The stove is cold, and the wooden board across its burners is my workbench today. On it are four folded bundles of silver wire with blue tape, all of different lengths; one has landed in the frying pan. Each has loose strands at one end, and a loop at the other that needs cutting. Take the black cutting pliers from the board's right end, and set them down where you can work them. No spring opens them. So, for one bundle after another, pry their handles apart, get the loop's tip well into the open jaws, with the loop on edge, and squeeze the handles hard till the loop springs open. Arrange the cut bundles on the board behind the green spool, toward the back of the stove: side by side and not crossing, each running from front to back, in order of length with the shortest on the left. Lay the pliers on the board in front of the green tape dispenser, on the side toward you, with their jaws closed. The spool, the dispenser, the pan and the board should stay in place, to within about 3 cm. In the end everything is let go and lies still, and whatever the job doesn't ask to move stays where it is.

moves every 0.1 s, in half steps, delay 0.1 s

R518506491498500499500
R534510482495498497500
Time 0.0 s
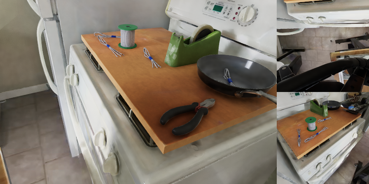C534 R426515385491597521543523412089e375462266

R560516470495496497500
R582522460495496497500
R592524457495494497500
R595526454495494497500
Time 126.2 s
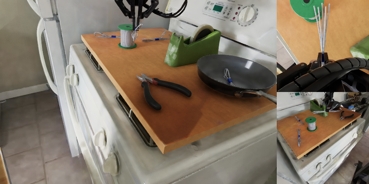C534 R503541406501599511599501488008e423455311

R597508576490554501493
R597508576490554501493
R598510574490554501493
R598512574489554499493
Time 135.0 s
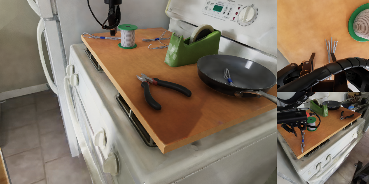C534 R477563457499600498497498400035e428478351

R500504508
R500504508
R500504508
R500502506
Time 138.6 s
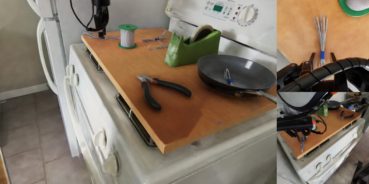C534 R465564453499600500490500401035e423471344

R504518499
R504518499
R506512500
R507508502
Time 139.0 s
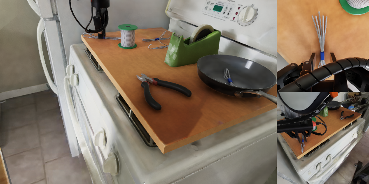C534 R465565453499600500489500401035e422471344

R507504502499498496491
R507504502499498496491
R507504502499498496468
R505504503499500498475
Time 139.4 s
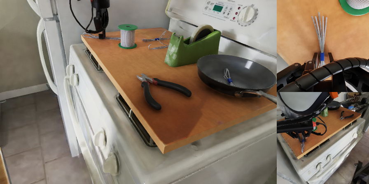C534 R465566453500600500489500401023e422471344

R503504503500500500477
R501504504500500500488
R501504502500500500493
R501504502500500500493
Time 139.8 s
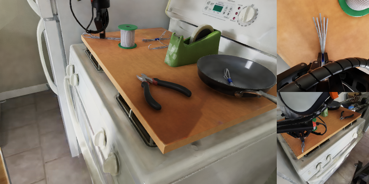C534 R465566453500600500490500401008e422471344

R501504502500500500493
R501504502
R501504502
R501504502
R501504502
R501490502500496500493
R500474500500492500493
R494464485500476500493
R489452468501462502493
R482450445499450502493
R478450423499442502493
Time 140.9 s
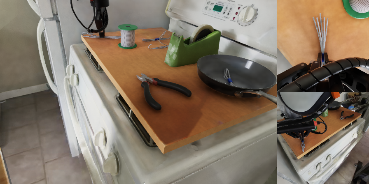C534 R465564453501600500502500400008e422469342

R475456405499440502493
R473462398499438502493
R477470396499438502493
R480474400501436502493
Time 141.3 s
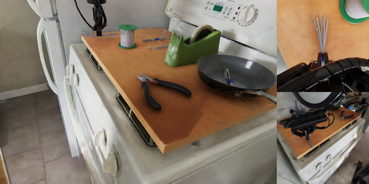C534 R462560443501600499529499404008e421464335

R485480402501436502493
R490482405502436501493
R494482406502438501493
R497482407502438501493
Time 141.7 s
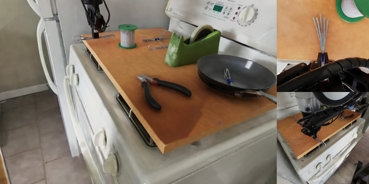C534 R461560432501600499556499417008e419459326

R501482410502438501493
R504482413502436501493
R509482416502436501493
R512482418502438501493
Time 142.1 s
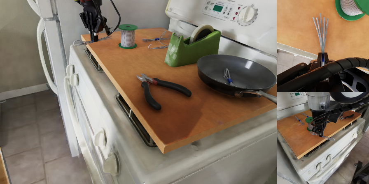C534 R463560422501600499577499437008e418456319

R517482420502438501493
R520484424502438501493
R525484426502438501493
R529484427502438501493
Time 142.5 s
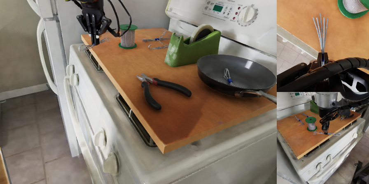C534 R466559414500600499592499461008e417454313

R536484429502438501493
R539484431502438501493
R543484434504438501493
R546486435504438501493
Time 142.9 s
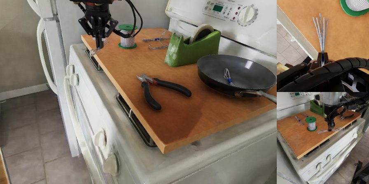C534 R472559406500600498599500489008e417453309

R549486438504436501493
R551486440502436501493
R554488443502438501493
R557490446502440501493
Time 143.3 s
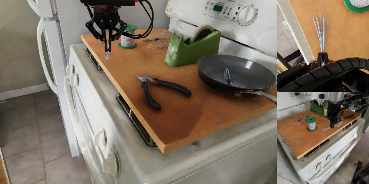C534 R480559399500600498598500519008e417452306

R540490457502454501493
R538496464504458501493
R533498470504462501493
R532502472502462501493
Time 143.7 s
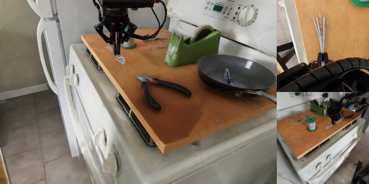C534 R487560394501600499592500538008e418452305

R526500476502470501493
R520506482502476501493
R515510487502478501493
R511514488502480501493
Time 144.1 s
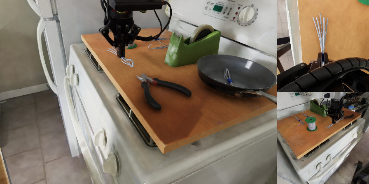C534 R489561392501600499587500549008e419453306

R510512491502482501493
R510512491502488501493
R508512491502492501493
R506510492502494501493
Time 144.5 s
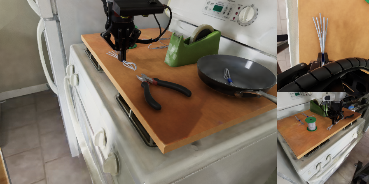C534 R490564392501600499585500553008e419453307

R506506492502494501493
R504500493502494501493
R504496493502494501493
R504494493502494501493
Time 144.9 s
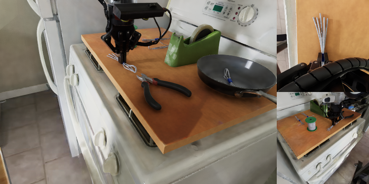C534 R490565392501600498585500553008e420453307

R504494493502494501493
R504494493502494501493
R504494493
R501494496
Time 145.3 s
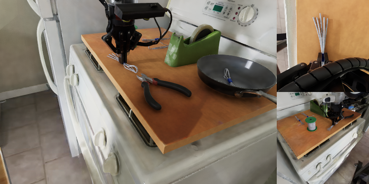C534 R491565391501600498584500555008e420453307

R497494497
R494494500
R492494502
R492496502
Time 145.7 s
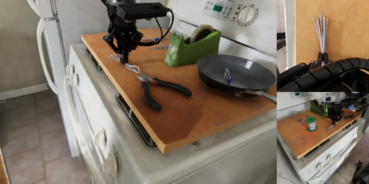C534 R492565391501600499583500556008e420453307

R492498500
R494500500
R496500501
hold
